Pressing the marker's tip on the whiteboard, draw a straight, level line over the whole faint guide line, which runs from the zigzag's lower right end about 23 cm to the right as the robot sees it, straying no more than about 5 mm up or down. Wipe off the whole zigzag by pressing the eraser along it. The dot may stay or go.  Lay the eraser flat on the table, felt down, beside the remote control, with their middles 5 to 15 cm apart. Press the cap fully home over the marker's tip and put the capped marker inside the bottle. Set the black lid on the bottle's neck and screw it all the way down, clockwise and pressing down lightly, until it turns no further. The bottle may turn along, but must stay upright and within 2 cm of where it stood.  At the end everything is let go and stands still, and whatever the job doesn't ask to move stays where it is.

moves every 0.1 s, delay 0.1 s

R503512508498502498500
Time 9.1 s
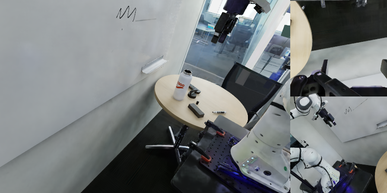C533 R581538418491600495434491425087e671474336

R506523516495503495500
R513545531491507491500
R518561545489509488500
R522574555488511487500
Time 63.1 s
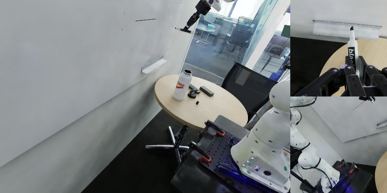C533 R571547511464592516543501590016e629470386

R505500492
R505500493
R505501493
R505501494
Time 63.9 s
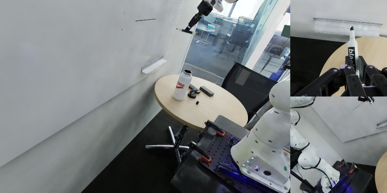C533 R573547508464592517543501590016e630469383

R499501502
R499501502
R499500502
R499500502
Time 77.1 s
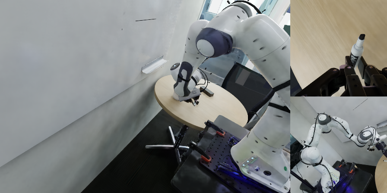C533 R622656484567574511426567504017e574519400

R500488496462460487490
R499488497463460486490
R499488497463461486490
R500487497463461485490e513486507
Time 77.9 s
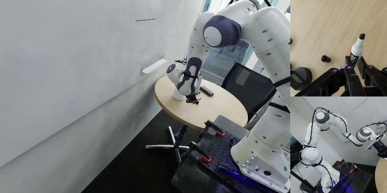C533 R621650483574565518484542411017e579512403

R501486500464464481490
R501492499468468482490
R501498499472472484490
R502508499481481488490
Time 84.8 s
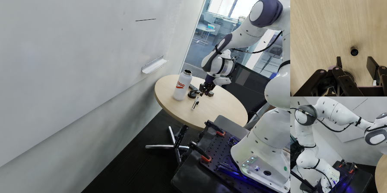C533 R640649505502600503409503458047e632499424

R488505500497496502500
R491504500497496502500
R493504499497497501500
R494504499497497501500
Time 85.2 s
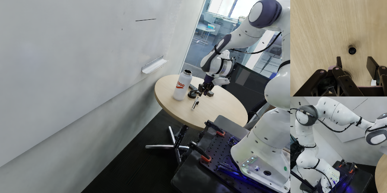C533 R638650505501600502410502456047e632500424

R496503499498498501500
R498502499
hold
hold
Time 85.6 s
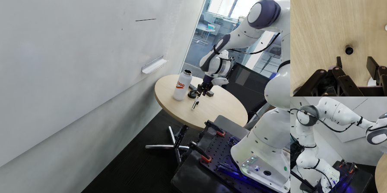C533 R637651505500600500411500455047e632501425

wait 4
R500513500
R500527500
R501540501
R501548503
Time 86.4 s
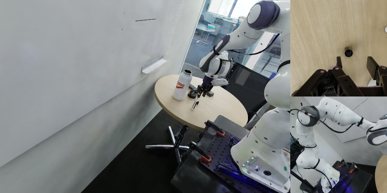C533 R637654504500600499411499455047e633503426

R502546506
R501540508
R501526509503500499500
R501514510503500499500
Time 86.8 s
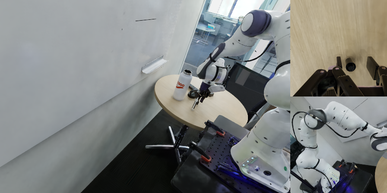C533 R637666502500600497411498455047e633511430

R501505510503500499500
R501501508503500500500
R501500506503500500500
R501501504
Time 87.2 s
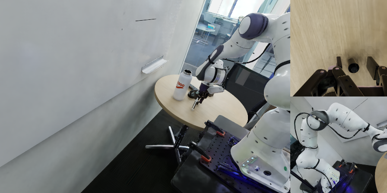C533 R637668504500600497411499455047e633514432

R501501503
R500502502
hold
hold
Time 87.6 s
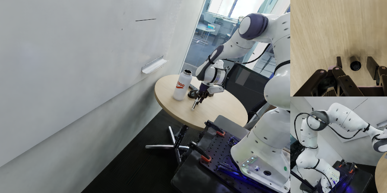C533 R637668505500600499411500455047e633514432

hold
hold
hold
R500498499
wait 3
R500498498
R501498498
R501498498
R501498498
R500498498500500500460
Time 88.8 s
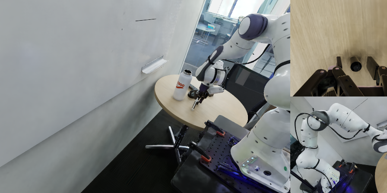C533 R637669505500600500411500455047e633514432

R500497498500500500460
R500497498500500500460
R500497499500500500466
R500498499500500500475
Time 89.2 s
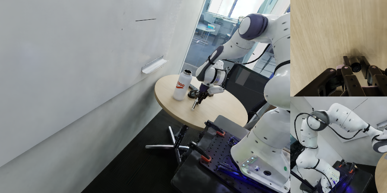C533 R637668505500600500411500455021e633514432

R500499499500500500482
R500500500500500500482
R500500500500500500482
hold
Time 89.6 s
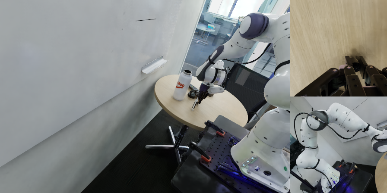C533 R637668505500600500411500455017e633512431

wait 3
R500490500
R500479500
R493460497501494499490
R487444492501487498490
R475431483501480498490
R466423475501475498490
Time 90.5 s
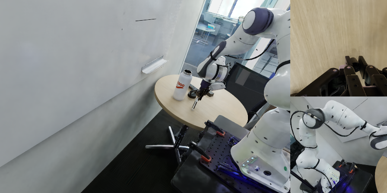C533 R635659506500600503414501449017e633506428

R461426465499473498490
R461431457499472499490
R470450450497475499490
R479468447495477498490
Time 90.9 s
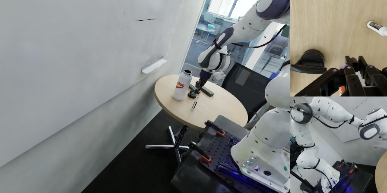C533 R622638500499600506430503428017e631491417

R490487453494483497490
R497498462494488497490
R501502476495493497490
R502502487496496498490
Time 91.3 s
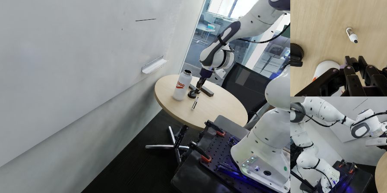C533 R617633488498600503443501418017e631483409

R503499495497498498490
R502498499
R502497500
R502497500
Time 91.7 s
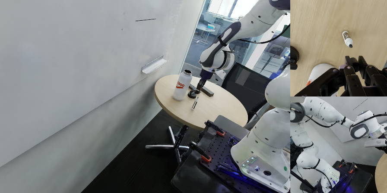C533 R618634485499600501445500417017e631483408

R502497501
R502498502
R501499503
R501500503
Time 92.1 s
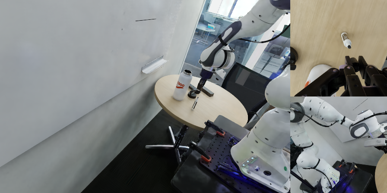C533 R618633485499600500446499416017e631482408

R501501503
R501502502
R500502501
R499502501
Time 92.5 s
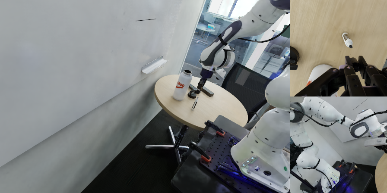C533 R618633485500600500446500416017e631482408

R499502500
R499502501
R500502501
R500502501
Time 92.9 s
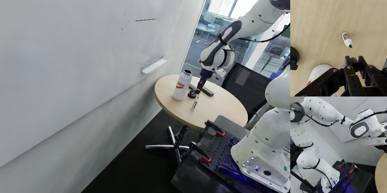C533 R618633485500600500445500416017e631482408

R500502501
R505505498
R510507495
R512510493
R513511492
R509512493
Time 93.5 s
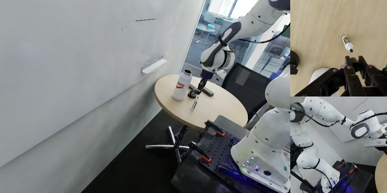C533 R620635484501600498444499417017e631483409

R506512496
R503512498503498501490
R502513499503498501490
R502514500503498501490
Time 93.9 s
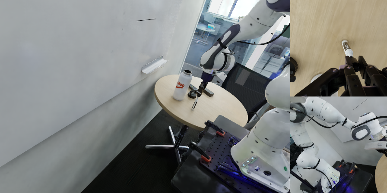C533 R622639483501600497444498417017e631485411

R502515500503498501490
R502516501503498501490
R501518502503498501490
R501518503503498501490
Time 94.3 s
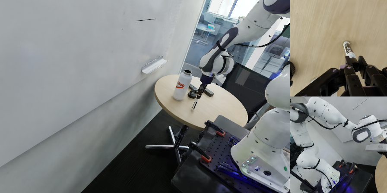C533 R622643482501600497444498417017e630487413

R501518504503498501490
R501513505503498502490
R501511504503498501490
R501511504503498501490
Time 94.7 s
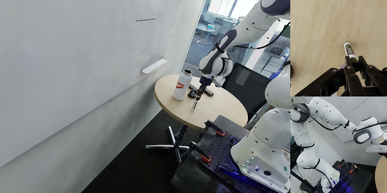C533 R622644482501600498444499417017e630488413

R501511504503498501490
R501511504503498501490
R501511504503498502490
R501511504503498502490
R501511504503498501490
R501511504503498501490
R501511504503498501490
R501511504503498501490
R501511504503498501490
R501511504503498501490
R501503503503498501490
R501496503503498501490
R501488503503498501490
R501479503503498502490
R501470504502497501490
R501462503501496501490
R500450506498491500490
R498440511496487500490
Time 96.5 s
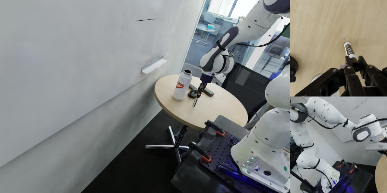C533 R621639484501600499445500417017e631485411

R495430519496483500490
R493425524496481500490
R490424526498481501490
R488425527498481501490
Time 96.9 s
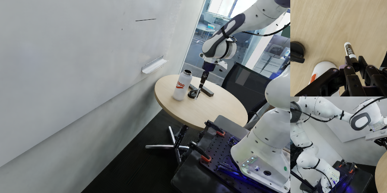C533 R621618492504600494458496409017e632480404

R486428527499480502490
R485429527500480502490
R482432529501480503490
R480434529501479503490
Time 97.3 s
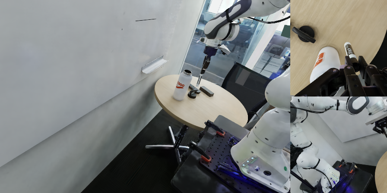C533 R618600500504600495472496404017e632477400

R475445531502479503490
R471455532502479504490
R468474530502481504490
R467489529502482504490
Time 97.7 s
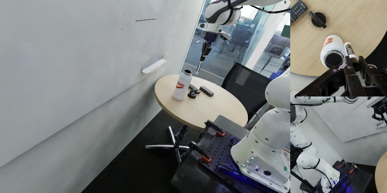C533 R612583509504600498489498401017e631476399

R471501524501485504490
R475507520500488504490
R483506514500491503490
R489503509500494503490
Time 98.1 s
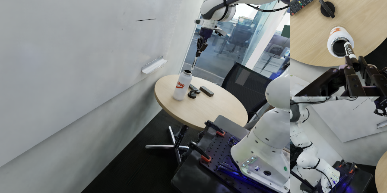C533 R605581515502600500500500400017e630479403

R492500505500495503490
R494499503500496503490
R494499502500496503490
R494499502499496503490
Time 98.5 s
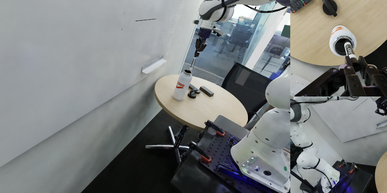C533 R604582516502600500502500400017e629480404

R494499501499497503490
R495500501499498502490
R498501501
hold
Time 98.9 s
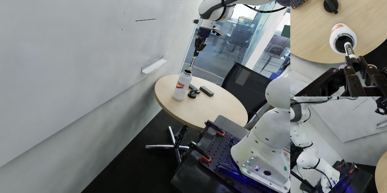C533 R603581516501600500505500400017e629480405

hold
hold
hold
hold
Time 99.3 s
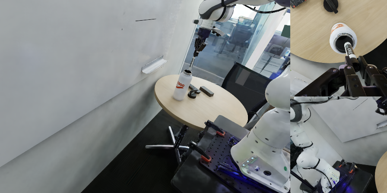C533 R603582517500600500505500400017e629481406

hold
R499508500
R499517501
R499525502
R499530502
R499535504
R499537504503501501490
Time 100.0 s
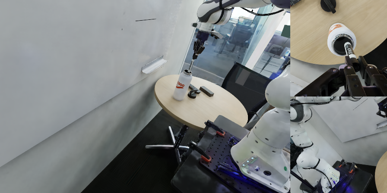C533 R603588516500600497505497400017e629482407

R499541503503501501490
R500543502503501500490
R501544501503501500490
R501545501503501500490
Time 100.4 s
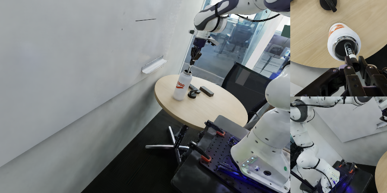C533 R602600517500600497505497400017e628486412

R501539501504501500490
R502533501504501500490
R503521501504501500490
R503510501503501499490
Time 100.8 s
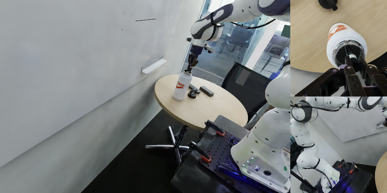C533 R601610517499600497505497400017e627490415

R504503501503501499519
R503500501504501499519
R503500501504501499519
R503500501504501499511
